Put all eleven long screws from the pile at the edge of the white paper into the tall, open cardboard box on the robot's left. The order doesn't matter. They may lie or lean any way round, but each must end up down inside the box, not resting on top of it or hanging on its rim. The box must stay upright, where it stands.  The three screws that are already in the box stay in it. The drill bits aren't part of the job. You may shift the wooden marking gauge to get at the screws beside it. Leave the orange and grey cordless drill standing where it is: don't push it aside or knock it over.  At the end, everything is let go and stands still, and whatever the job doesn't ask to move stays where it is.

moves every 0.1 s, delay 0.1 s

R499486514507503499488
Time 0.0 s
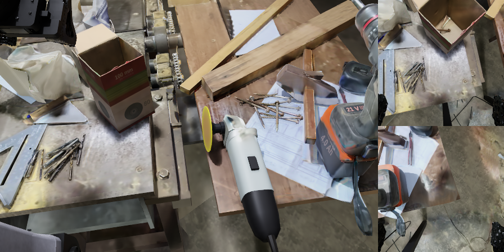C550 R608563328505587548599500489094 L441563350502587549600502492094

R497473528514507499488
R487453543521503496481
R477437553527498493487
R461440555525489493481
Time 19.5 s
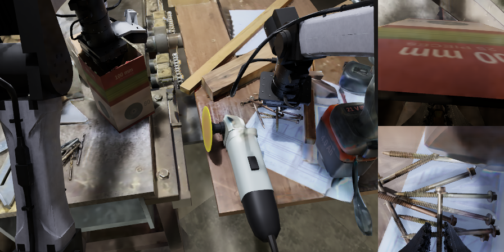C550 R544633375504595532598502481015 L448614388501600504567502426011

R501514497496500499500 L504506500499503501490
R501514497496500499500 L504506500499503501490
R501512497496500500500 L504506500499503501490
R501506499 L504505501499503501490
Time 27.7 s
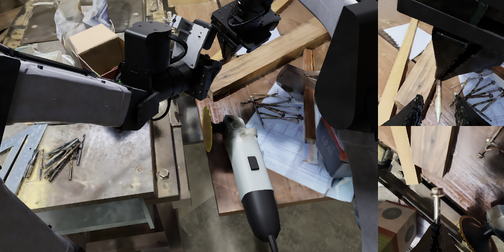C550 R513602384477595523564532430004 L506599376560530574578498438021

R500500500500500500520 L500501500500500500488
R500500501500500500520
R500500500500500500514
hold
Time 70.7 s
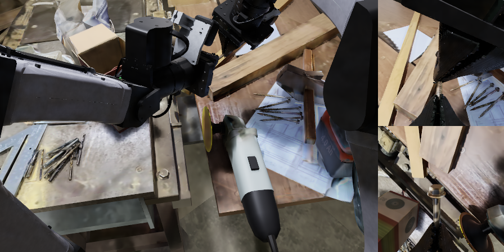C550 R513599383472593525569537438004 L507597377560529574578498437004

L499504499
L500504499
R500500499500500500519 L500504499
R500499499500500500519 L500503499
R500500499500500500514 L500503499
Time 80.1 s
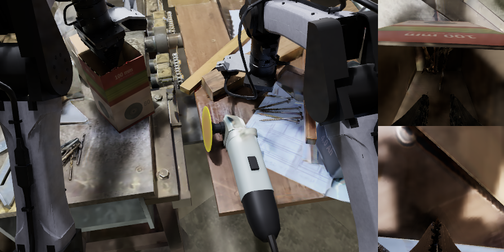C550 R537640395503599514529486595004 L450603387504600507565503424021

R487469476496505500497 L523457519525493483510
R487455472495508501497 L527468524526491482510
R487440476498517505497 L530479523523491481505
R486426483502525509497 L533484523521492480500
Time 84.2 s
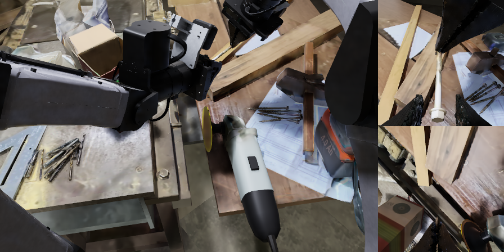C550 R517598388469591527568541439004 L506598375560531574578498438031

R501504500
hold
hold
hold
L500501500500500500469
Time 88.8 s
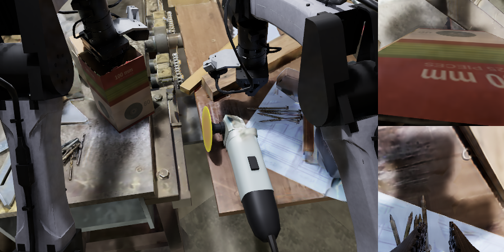C550 R530628387507599508509491599023 L449613391501599510566507425010

R503513497497498498500 L500510481491502500491
R502510498497499498500 L501510481491502500491
R501505499 L501509483492501500491
L500506485493501501491
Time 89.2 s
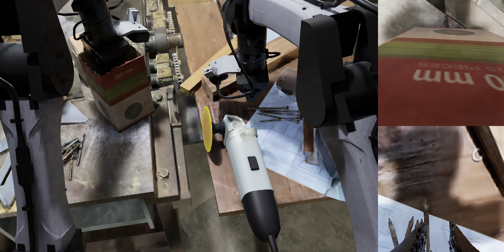C550 R530632386509599505506494600023 L449614390501600508566506425010

R500495501 L500504488494501501491
R499493501 L499502490495500500491
R499493501 L499502493496500500491
R499494501 L499502496
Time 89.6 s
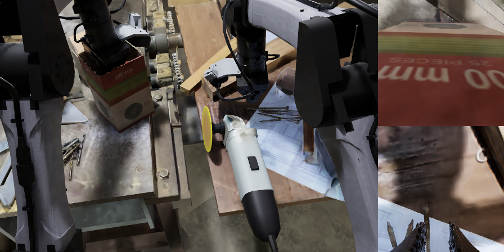C550 R531633386509599505506495600023 L449615388500600504565503424010

R500496499 L499501499
R500497498
R501499496 L499501502
R500499497 L500500503
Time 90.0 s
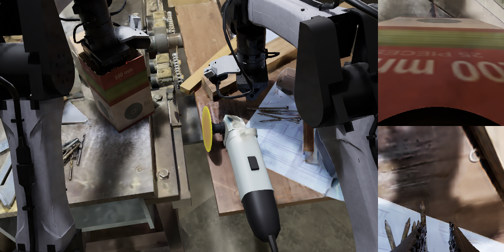C550 R530632387509599506506494600023 L449616386500600501565501424010

R500499498 L500499503
L500498503
L500497503
L500497503
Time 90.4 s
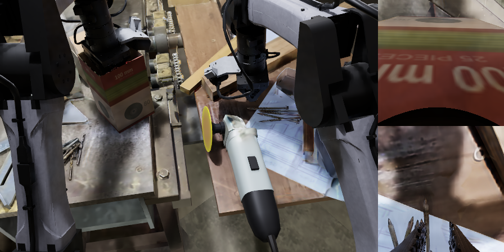C550 R531632386509599505506495600023 L449616386500600501565500424010

L500498503
L500498502
hold
hold
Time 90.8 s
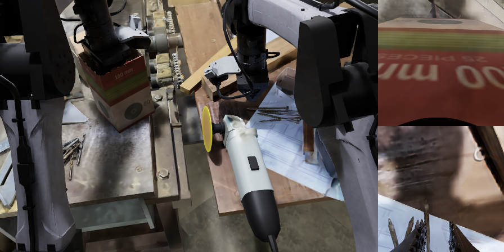C550 R531632386509599505506495600023 L449616387500600502565501424010

R500507496498500500500 L500500501501500500514
R501515491495499499500 L500500501501500500513
R502520490494499498500 L500500501501500500511
R502524489493500498500
R503527489493500498500
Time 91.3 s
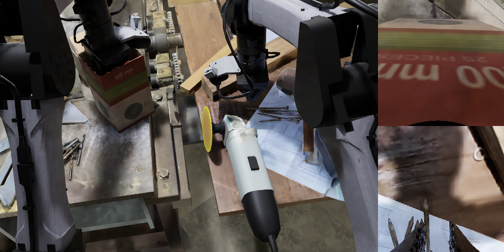C550 R531632386509599505506495600023 L449616387500600502565501424022

R504529488492500498500
R504526489493500498500
R503524490493500498500
R502521490494500498500
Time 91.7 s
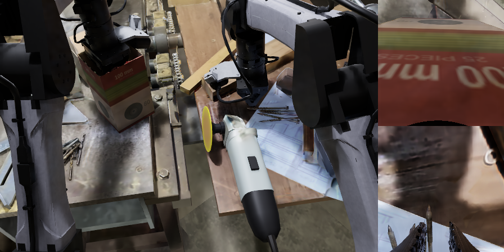C550 R531635385510599502506498600023 L449616387500600502565501424022

R502519491495500499500
R503515492496500499500
R503514492496500499500
R502514492496500499500
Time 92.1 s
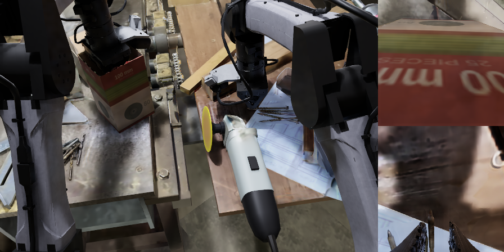C550 R531637385511599500506499600023 L449616387500600502565502424022

R502513493496500499500
R501512494497500499500 L500498499
R501509496 L500498499
R500507498 L500498500
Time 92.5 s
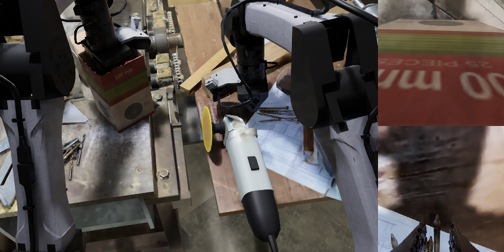C550 R531639383511599498506502600023 L449616387500600502565501424022

R500504501 L500497500
R500504501 L500497500
R500504501 L500497500
R500504501 L500497500
R500504501 L500497500
R500504501 L500497500
R500504501 L500497500
R500504501 L500497500
R500504501 L500498500
R499504501
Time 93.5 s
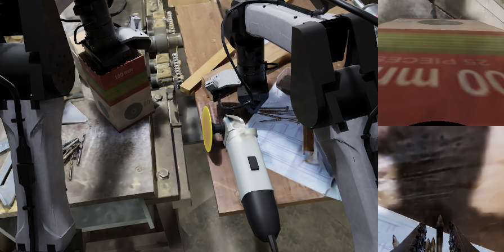C550 R532639383511599497506502600023 L449616387500600502565501424022

R499504501
R500504501
R500504501
R500504501500500500487
R500504501500500500487
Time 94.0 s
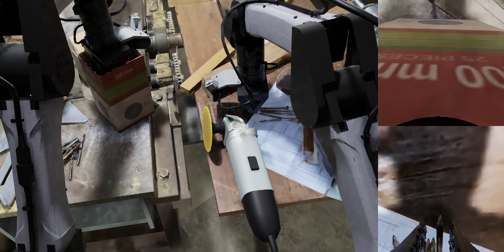C550 R532639383512599497506502600020 L449616387500600502565502424022

R500504501500500500493
R500504501
R499504501
R499504501
R500504501 L500494495497500500500
R500504501 L500488490495500500500
R500504501500500500490 L500478489495500499500
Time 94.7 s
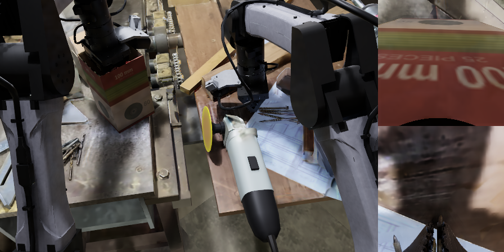C550 R532639382512599497506503600011 L449615387500600502565502424022

R500504501500500500490 L500469488495500499500
R499496503502500501500 L503462493501500496500
R499489506504500501500 L507459497505499492500
R498478507506500502500 L512458501511498488500
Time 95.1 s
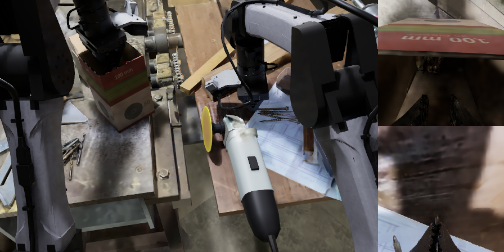C550 R532639382512599497506503600004 L449607387501600505565503424022

R497467508508500502497 L516451508517496485500
R497452502508503502497 L520454514522494483509
R497438496507506502497 L525464520524493482509
R494423494509515505497 L529478520521493481505
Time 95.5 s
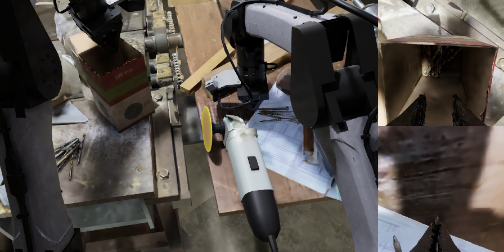C550 R532639382512599497507502600004 L453593387510597521567509426028

R490413492511522508497 L532483521520493481500
R485420501513531513497 L533483517519493480500
R480432507514538517497 L536480513519494479500
R479446509512542519497 L537476510520495478500
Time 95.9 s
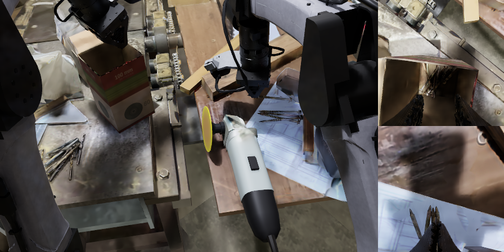C550 R530626382508600502527496596004 L459591387521591536573510433030

R482454507509544520497 L538474509520496477500
R482453509509545520497 L538475509521497478500
R484450512509546520497 L539476510522498478500
R486446514509547521497 L540478511523499478500
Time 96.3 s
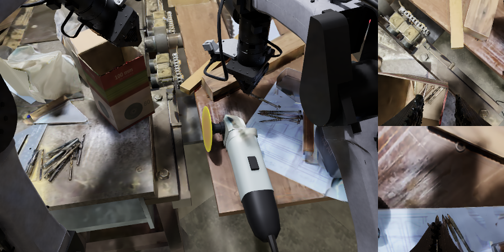C550 R526624382498600503562499578004 L467588384532581550577508437030

R487443517509547521497 L541477513524499479500
R486441518509547522497 L542477515526499480500
R485439518508547522497 L544476515528499480500
R485439517507547522497 L544476511528499480500
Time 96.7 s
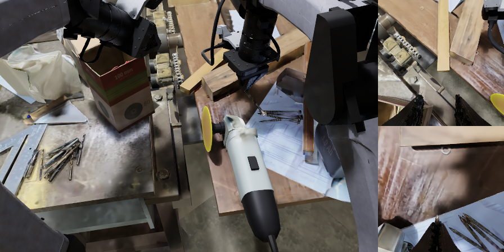C550 R524622382488599503589509544004 L477590382542566562579507439030

R486439517506546522497 L542474509528498480500
R486438518505546523497 L538471503527498479500
R486436518504545523497 L535470498526498478500
R487435517503545523497 L531469492525498478500
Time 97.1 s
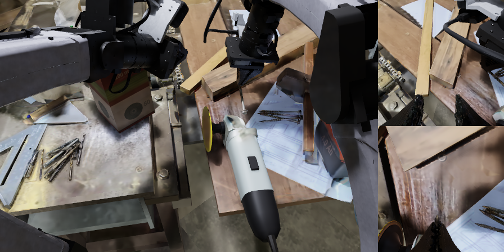C550 R522619383478597506598522502004 L490593378552549570579505439030

R488435517502545523497 L528468488524499478500
R486433516501541524497 L526476494519499482500
R484430516501538526497 L525484502513499485500
R491435515504531520497 L521491513508499490500
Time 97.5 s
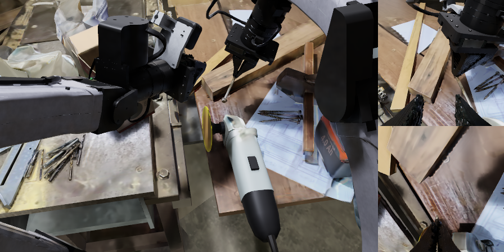C550 R519614385468594510586533460004 L499594371559532574578503437030

R498440512506525514497 L518502519502498494500
R500445511508516509497 L513513517498498498500
R500448509510510507497 L513512515496500499500
R498451508511506507497 L512499514
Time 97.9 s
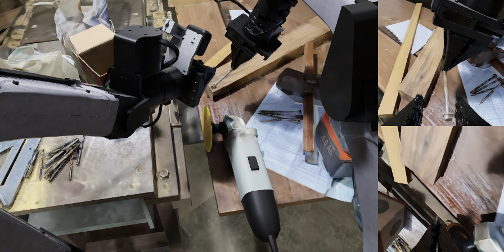C550 R518611386464592513572536440004 L503599372559533574578500437030

R498452508511504506497 L510492513501500496500
R498452508512503506497 L508491511502499496500
R498452507512502506497 L508492510502500496500
R498454507512501505497 L508492510502500497500
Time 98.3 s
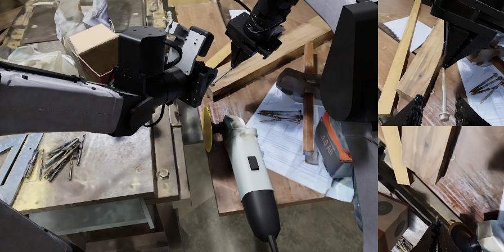C550 R518609386463592514569537438004 L504600373559534573578500437030

R498463506510500504497 L507492510502500497500
R498478504506500503497 L507491509502500497500
R499494502 L505490506503500497500
R500505500 L503492504503500498500
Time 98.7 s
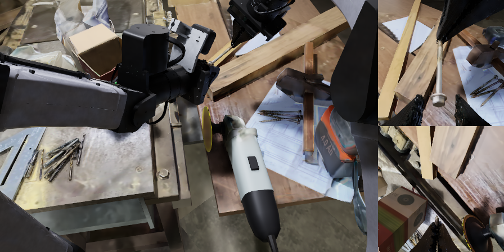C550 R518597388459588524567547442004 L505600374560533573578498437030

R501507500 L501494502
R501507500 L501497502
R500507500
R500507500
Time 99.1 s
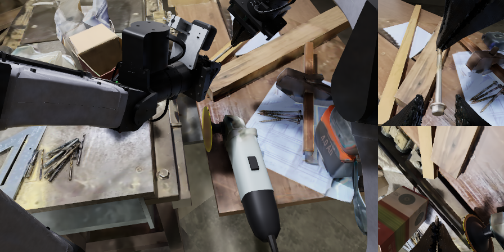C550 R518597388459588524566547442004 L506598375560531574578499437030

R500506500
R500506500
R500506500
R500506500
R500506500
R500506500
R500506500
R500505500
R500504500
